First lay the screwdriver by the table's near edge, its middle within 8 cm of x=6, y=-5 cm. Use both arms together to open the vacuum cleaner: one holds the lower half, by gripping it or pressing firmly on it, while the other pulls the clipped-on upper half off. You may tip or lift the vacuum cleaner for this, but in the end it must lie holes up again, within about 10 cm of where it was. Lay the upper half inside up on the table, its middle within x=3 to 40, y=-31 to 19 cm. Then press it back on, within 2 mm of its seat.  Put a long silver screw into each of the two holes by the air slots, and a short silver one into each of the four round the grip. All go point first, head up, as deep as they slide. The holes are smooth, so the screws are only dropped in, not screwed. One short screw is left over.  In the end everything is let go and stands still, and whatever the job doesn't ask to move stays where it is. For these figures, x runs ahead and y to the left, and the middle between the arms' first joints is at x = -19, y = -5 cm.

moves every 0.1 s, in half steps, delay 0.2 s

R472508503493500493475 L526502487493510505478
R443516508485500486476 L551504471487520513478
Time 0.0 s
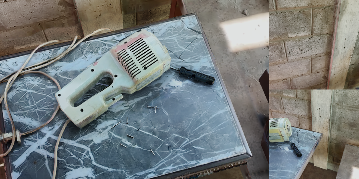C568 R594658307451560563578499562062e620646223 L400657331502558582600498499062e404646226

R453512507489496487485 L542500478489516511487
R457510512489496487500 L536498482491514509500
R446516518484500484500 L545502475489518511500
R440514520484496482500 L547502475489520511500
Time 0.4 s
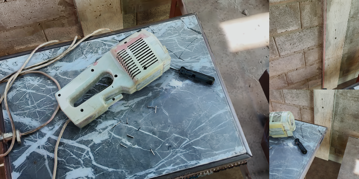C568 R585661309456570556579501561038e622641228 L408658326507564576599504487041e402643227

R439512522486494482500 L545500477487518511500
R437512524484496482500 L547500475487520509500
R437510522484496480500 L547498475489522509500
R436508515486494480500 L545502475489520509500
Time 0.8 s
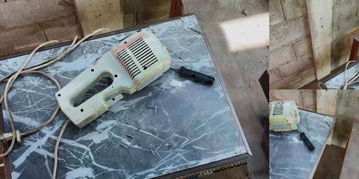C568 R571665312463582545579502562038e626630242 L419658320513572568596509472041e401639230

R433508509486494480500 L547502475489522509500
R435506507488494483500 L547500475489522509500
R435502507488496483500 L547500475487520507500
R429504503484496482500 L549500475487522507500
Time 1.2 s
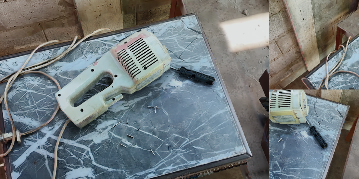C568 R558669313473591532578501563038e622615263 L428659314518578559590511457041e401634234

R433500503488494485500 L545500477489522505500
R429502505487494487500 L545502477491522505500
R425510504483496486500 L547502473489522505500
R423510504483496488500 L547502475489522505500e501468512
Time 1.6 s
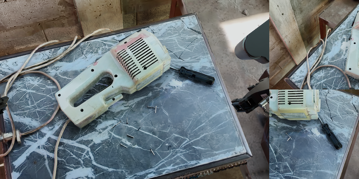C568 R547672313485597520578499563038e607606282 L438660309524584549582510443041e402630238

R423510504483496488500 L547500477492522503500e499468510
R425514504481496486500 L543498476492522503500
R425516504483496486500 L545500477492524503500
R454510499491498493500 L553502473492526503500
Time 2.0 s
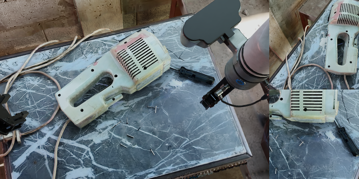C568 R533674315495600507577500564038e588606295 L447661303529588539571508430041e403625242

R482502496 L555502472490526501500e508474517
L547502475492522501500e505472513
L521496490498510502500
L519498492498510502500
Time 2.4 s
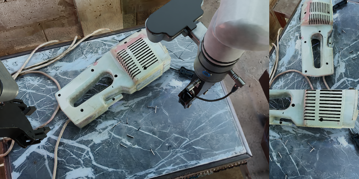C568 R527676315498600503577500564038e577607299 L457662298533590527558503418041e405622245

L523500488498512500500
L526502487496512500500
L519502488496510500500e500484502
L517500492498508500500e496482498
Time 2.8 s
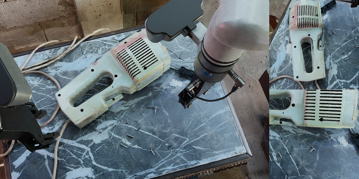C568 R527676315498600503577500564038e577607299 L461662296535591523552502414041e406620247

L508498497
L510498497500504500500
L511500495498506500500
L511500493498506500500
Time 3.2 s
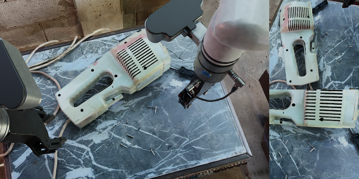C568 R527676315498600503577500564038e577607299 L464662294536591521548501412041e406618247

L511502493498506500500
L506502497
Le498490498
Le496490498
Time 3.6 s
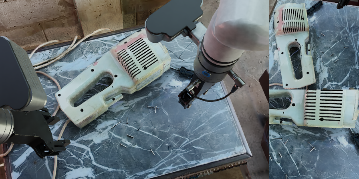C568 R527676315498600503577500564038e577607299 L466662293537591518545500411041e407618248

hold
hold
hold
R505512525500486500500
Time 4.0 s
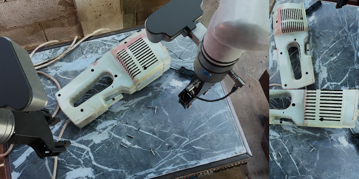C568 R527676315498600503577500564038e577607299 L466662293537591518545500411041e407617248

R511522549498470498500
R516530562498470498500
R512532560498470498500
R506520535500484500500
R503518528500486500500
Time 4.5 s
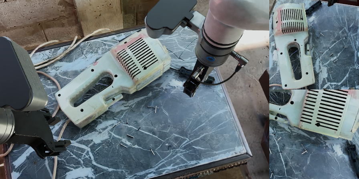C568 R530681326499600501558500582038e575610299 L466662293537591518545500411041e407617248

R506520535500478500500
R508522537500484498500
R502514522500490500500
R500514516500492500500
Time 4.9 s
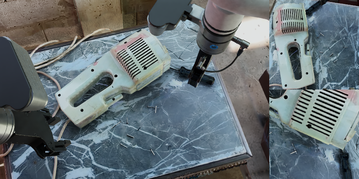C568 R531685332500600501547500588038e573612300 L466662293537591518545500411041e407617248

R502516516500490500500
R503516514500492500500
R501512510500494500500
R501510510500494500500
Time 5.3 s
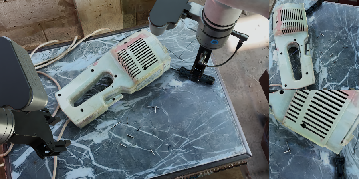C568 R531688335500600500540500592038e571613300 L466662293537591518545500411041e407617248

R501510510500494500500
R501508510502494500500
R501508510502494500500
R501508508
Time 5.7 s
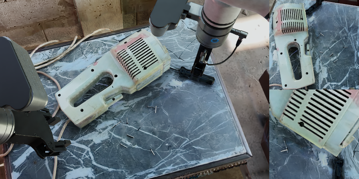C568 R532689336500600500536500593038e570614300 L466662293537591518545500411041e407617248

R502506504
R502502502
hold
hold
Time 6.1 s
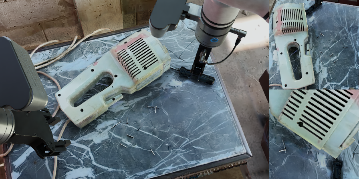C568 R532691337500600500534500594038e570615300 L466662293537591518545500411041e407617248

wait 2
R500514502
R500524502
R500528498
R500522498
R500518498
R500514500
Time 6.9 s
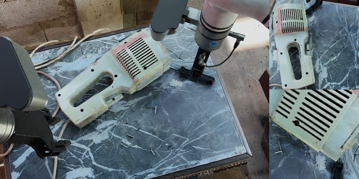C568 R532695337500600500534500594038e570617300 L466662293537591518545500411041e407617248

R500514498
R500514498
R500514498
R498512500
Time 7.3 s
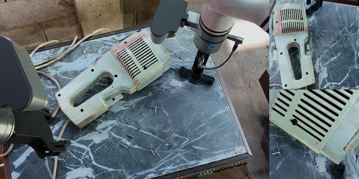C568 R532697337500600500534500594038e571618300 L466662293537591518545500411041e407617248

R498508500
R500504498
hold
R500500500500500500471
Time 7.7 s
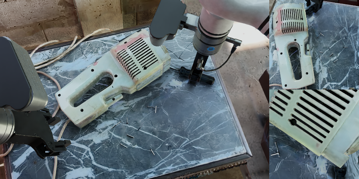C568 R532699337500600500534500594038e570619300 L466662293537591518545500411041e407617248

R500500500500500500471
R500500500500500500482
R500500500500500500490
R500500500500500500490
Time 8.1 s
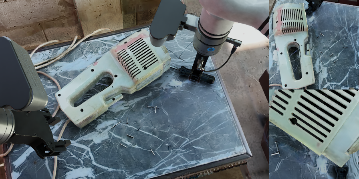C568 R532699337500600500534500594019e571619300 L466662293537591518545500411041e407617248

R500500500500500500490
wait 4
R517494508
R535490516
R529462513500516500490
R512436505500528500490
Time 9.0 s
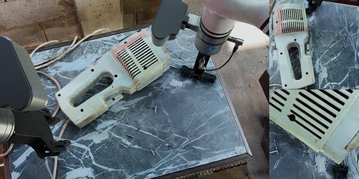C568 R535698339500600500533500594019e571618300 L466662293537591518545500411041e407617248

R498426504500532500490
R498430502500536500490
R494436497500536502490
R491440493502536502490
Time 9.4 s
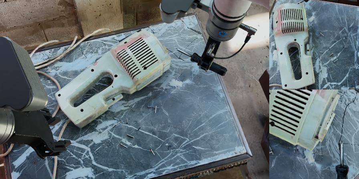C568 R537686339501600500556500583019e571612300 L466662293537591518545500411041e407617248

R482454480502538500490
R471464471500536500490
R464476460500532502490
R459482453500534502490
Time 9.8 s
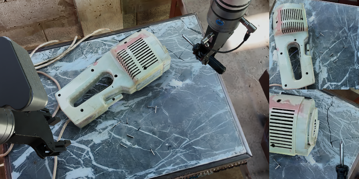C568 R534677336501600500578500563019e570608300 L466662293537591518545500411041e407617248

R461486450498532500490
R459488449500532500490
R455488449500532500490
R457488449500532500490e480484498
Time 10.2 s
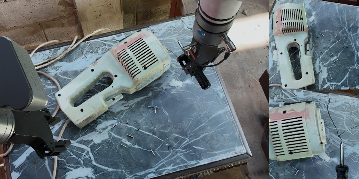C568 R526674326500600500592500538019e568607300 L466662293537591518545500411041e407617248

R457488449500532500490e480480498
R459486453500532500490
R459492453500534500490
R459498449500534500490
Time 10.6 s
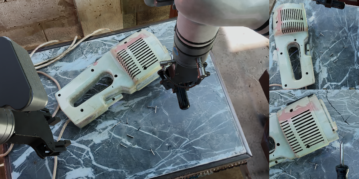C568 R517671316500600500599500511019e563605300 L466662293537591518545500411041e407617248

R459500447500532500490
R459502447500532500490
R459508449498532500490e470488495
R459510449498532500490e469488493
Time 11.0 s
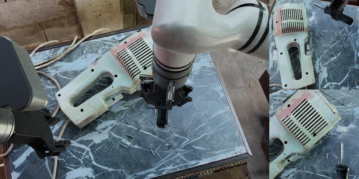C568 R509671306500600501599500483019e557604299 L466662293537591518545500411041e407617248

R457510451500534502490
R457516449500532500490
R459518447500532500490
R459518447500532500490
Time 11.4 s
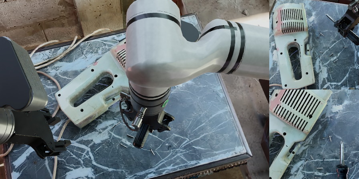C568 R501674297500600500590500456019e551604298 L466662293537591518545500411041e407617248

R461518448498532500490
R459518447498532500490
R461518450500534500490
R463520452500534500490
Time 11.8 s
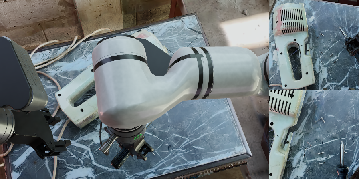C568 R493677287500600500575500433019e543605296 L466662293537591518545500411041e407617248

R472530463500532500490
R479540474500534500490
R490550485500534498490
R495550491498528500490
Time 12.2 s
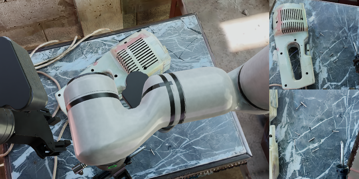C568 R487683280499600500553501415019e537607293 L466662293537591518545500411041e407617248

R500540496498520500490
R500532496500514500490
R500528496500512500490
R500526496500510500490
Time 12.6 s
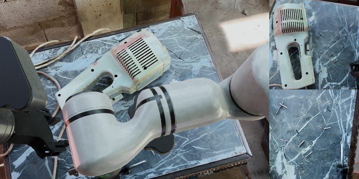C568 R486692279500600500538501407019e536612293 L466662293537591518545500411041e407617248

R500520498500508500490
R500516498
R500514498498504500490
R500514498498506500490
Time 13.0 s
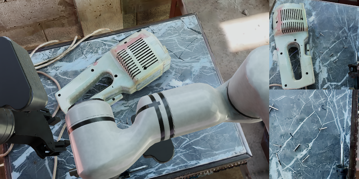C568 R486696279499600501532501405019e536614293 L466662293537591518545500411041e407617248

R500510500
R500510500
R500512498
R500508498e496532498
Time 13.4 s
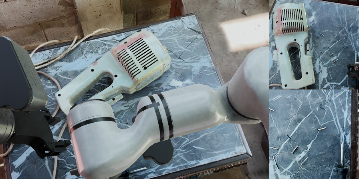C568 R486698279499600500530500405019e536616294 L466662293537591518545500411041e407617248

R500504498e496534496
R502504496
R502502496500500498515
R502502496500500498515
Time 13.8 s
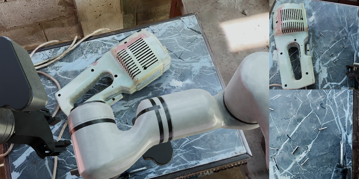C568 R486699279499600500530500405019e536620293 L466662293537591518545500411041e407617248

R500500496500500500511
hold
hold
hold
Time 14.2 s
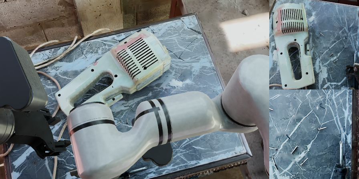C568 R486699279500600500530500405032e535622293 L466662293537591518545500411041e407617248

Re502494502
Re502494502
Re502492502
Re502492502
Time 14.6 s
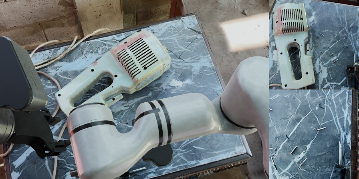C568 R486699279500600500530500405032e535623293 L466662293537591518545500411041e407617248

Re502490502
Re502490502
Re502488502
R500472502500498502500
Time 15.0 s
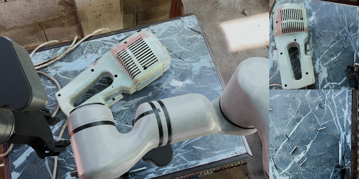C568 R486699278500600500530500405032e536622293 L466662293537591518545500411041e407617248

R500442504497494506500
R500442534499490510500 L504506523498496504500
R502456559501490512500 L507514545497492506500
R504468559499494510500 L513514546498494504500
R502474561497494510500e533500513 L515516550497492506500
